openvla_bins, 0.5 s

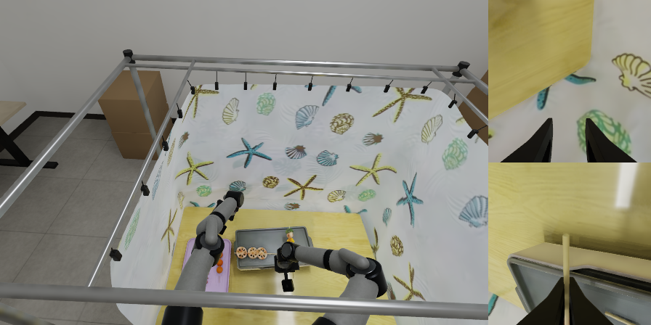R 215 462 1087, 45 52 73, -89 25 38, 3. L -136 244 1190, -60 29 75, -76 -50 -42, 24. Camera 1212, 2 -69 -72

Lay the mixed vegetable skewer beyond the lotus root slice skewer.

128 127 127 128 128 128 0 128 128 128 128 128 128 70
